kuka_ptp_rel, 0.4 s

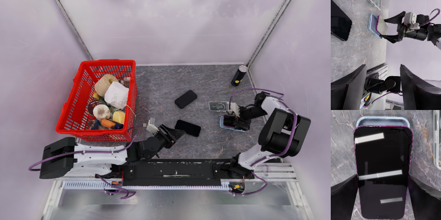R joints -25 95 58 -57 -29 -105, 265 -366 43, 14 46 -87, 98 -19 5, 72. L joints -76 67 23 28 -33 -87, 147 -30 166, 72 -65 -25, 5 -31 95, 48. Camera -109 17 851, 49 3 -87, 1 -100 -3

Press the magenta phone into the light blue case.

R: PTP_REL {A1 1.81, A2 1.38, A3 1.03, A4 -0.32, A5 0.03, A6 1.65}
R: GRIP(30.6)
L: GRIP(47.7)
